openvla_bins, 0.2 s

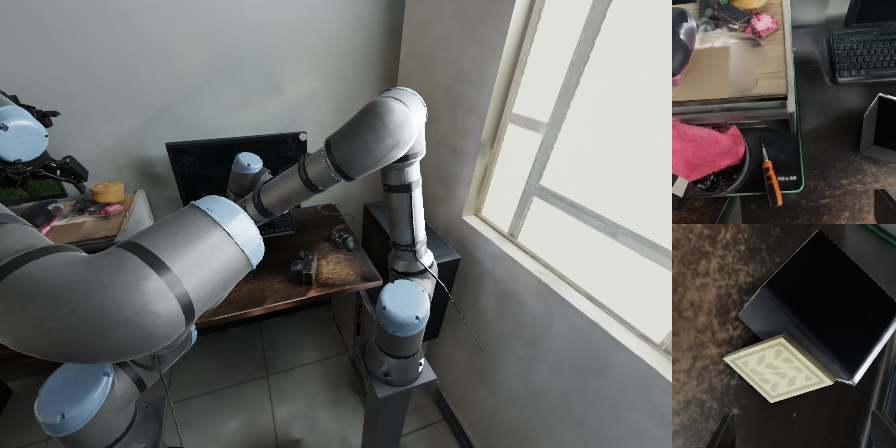R -361 48 1040, -39 70 60, -60 -69 41, 87. L -629 -70 715, -15 50 86, 96 -14 25, 87. Camera 760, 0 -84 -55

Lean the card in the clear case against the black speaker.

145 117 116 141 115 88 255 128 128 128 128 128 128 255
